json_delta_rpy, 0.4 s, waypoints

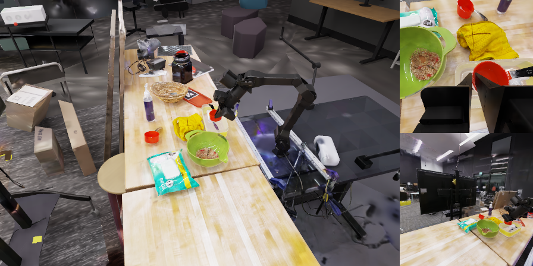R 291 -181 125, 54 -22 -81, -36 -93 1, 3. Camera 788 670 831, -33 -69 -64, -90 43 0

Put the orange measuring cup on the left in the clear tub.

{"arm": {"position": {"x": 0.9, "y": -0.8, "z": -47.5}, "rotation": {"roll": -0.1, "pitch": -0.3, "yaw": 0.0}, "grip": 0.00}}
